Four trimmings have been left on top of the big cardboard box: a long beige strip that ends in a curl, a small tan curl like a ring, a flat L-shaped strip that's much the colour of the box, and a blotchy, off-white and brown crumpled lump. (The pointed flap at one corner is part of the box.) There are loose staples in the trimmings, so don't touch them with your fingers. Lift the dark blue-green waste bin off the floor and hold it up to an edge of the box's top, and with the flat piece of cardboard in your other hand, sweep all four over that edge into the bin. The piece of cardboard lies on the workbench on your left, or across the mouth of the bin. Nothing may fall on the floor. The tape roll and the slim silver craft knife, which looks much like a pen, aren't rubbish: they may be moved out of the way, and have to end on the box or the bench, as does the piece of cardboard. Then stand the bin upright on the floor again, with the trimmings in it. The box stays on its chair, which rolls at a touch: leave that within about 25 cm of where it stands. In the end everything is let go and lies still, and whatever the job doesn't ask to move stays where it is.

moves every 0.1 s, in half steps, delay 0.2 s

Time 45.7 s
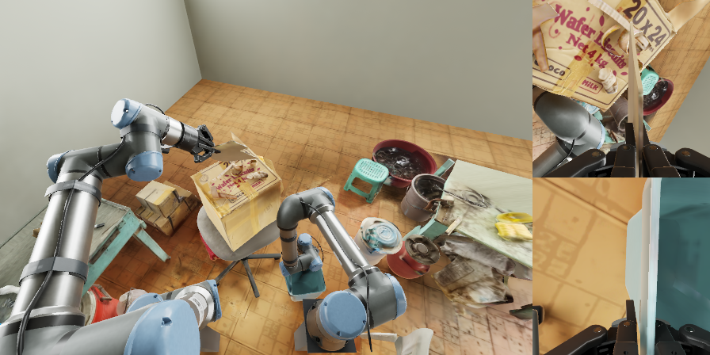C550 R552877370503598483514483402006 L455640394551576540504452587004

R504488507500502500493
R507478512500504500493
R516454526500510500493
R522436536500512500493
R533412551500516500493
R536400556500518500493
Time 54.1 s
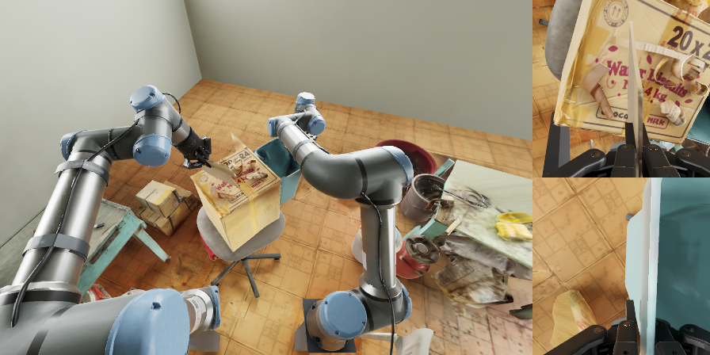C550 R529710456489599492422486439007 L445652386523596515552475581004

L466504480485534527497
L483500492493516513497
hold
hold
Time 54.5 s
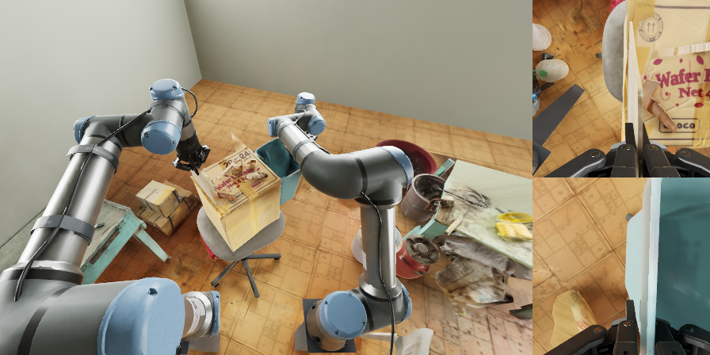C550 R529710456489599492422486439007 L436654381501600500577499564004

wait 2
L502502500
L502504500
L502506500
L500508502
L501508502
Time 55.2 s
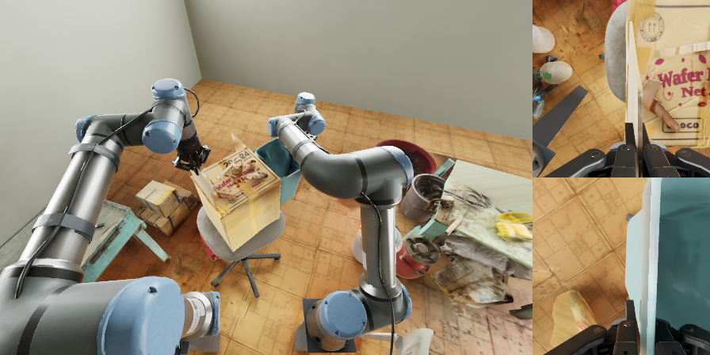C550 R529710456489599492422486439007 L436654381500600500578500563004

L501506502
L502506500
L500506500
L502508500
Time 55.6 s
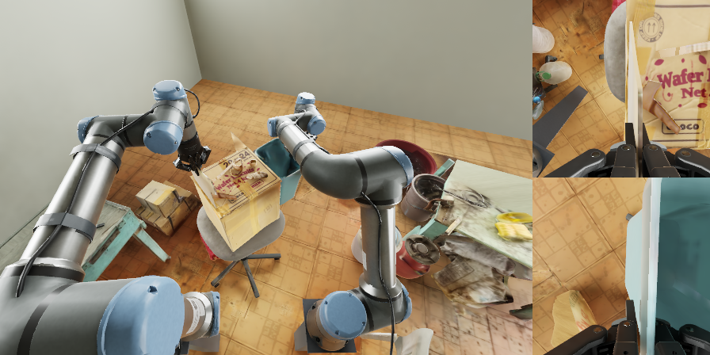C550 R529710456489599492422486439007 L436655381500600500578500563004

L502506500
L502508500
L500508500
L500508500
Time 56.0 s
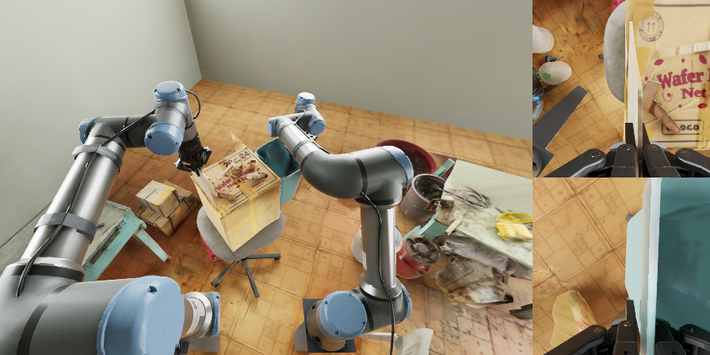C550 R529710456489599492422486439007 L437656381500600500578500563004

L501506502
L501506502
L501506502
L502506500
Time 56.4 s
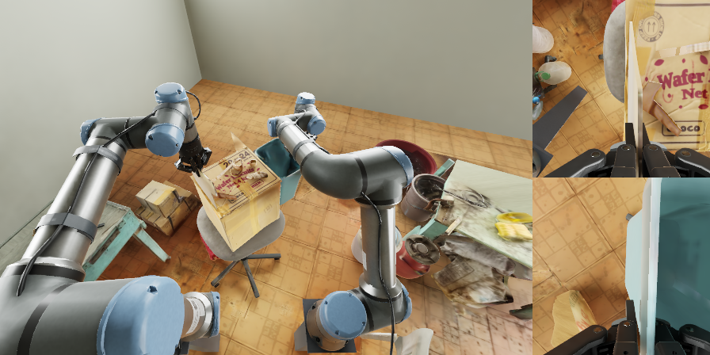C550 R529710456489599492422486439007 L437657381500600500578500563004

L502508500
L502508500
L500508500
L502506500
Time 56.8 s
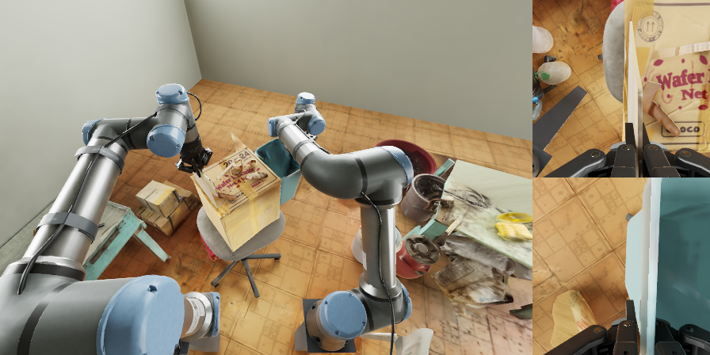C550 R529710456489599492422486439007 L437658382500600500578500563004

L502506500
L501506502
L500508500
L500508500
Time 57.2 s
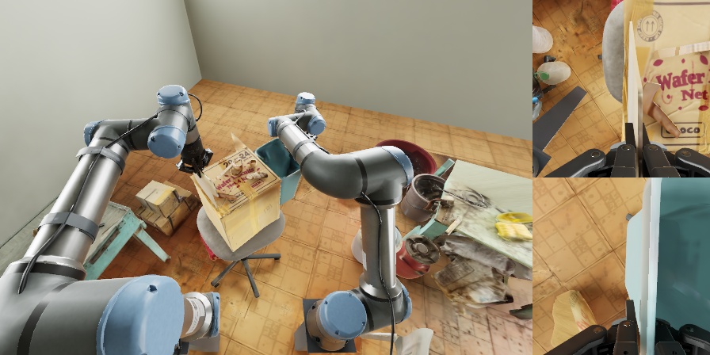C550 R529710456489599492422486439007 L437659382500600500578500563004

L502508500
L501506502
L502506500
L500506500
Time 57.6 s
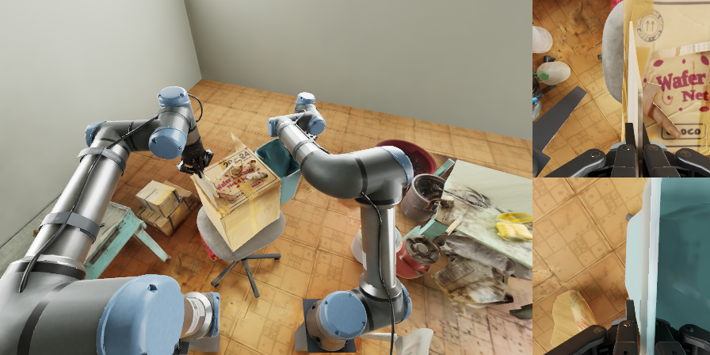C550 R529710456489599492422486439007 L438660382500600500578500563004

L500506500
L502506500
L502506500
L502508500
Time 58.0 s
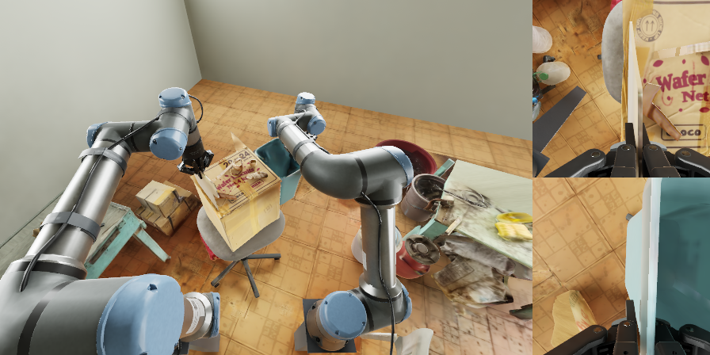C550 R529710456489599492422486439007 L438661382500600500578500563004

L500500500
L500500500
L500498500
hold
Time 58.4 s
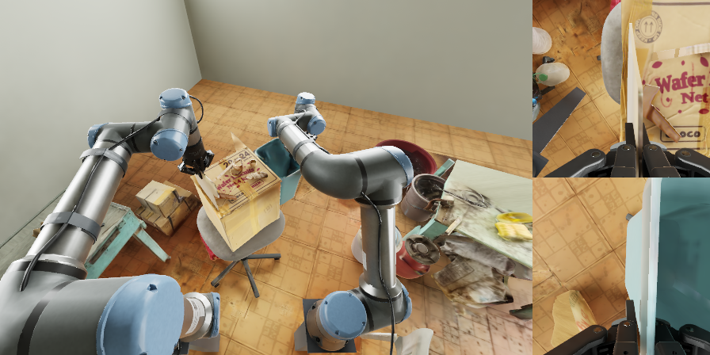C550 R529710456489599492422486439007 L438661382500600500578500563004

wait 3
L508498508502500499497
L519498515503500497497
L526496522505500495497
L521498517
